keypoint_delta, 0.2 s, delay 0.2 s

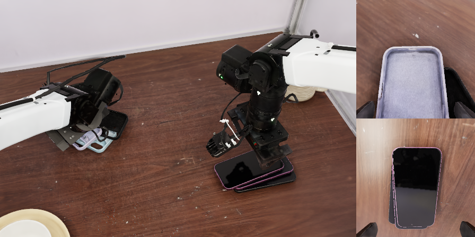R 158 609 431, 1 100 -1, -38 1 93, 93. L -261 669 552, -42 74 53, 68 -13 72, 93. Camera 705, 0 76 64, 100 0 0

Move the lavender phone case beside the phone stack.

R498502500501500501501500501 L499500500498502497504501503
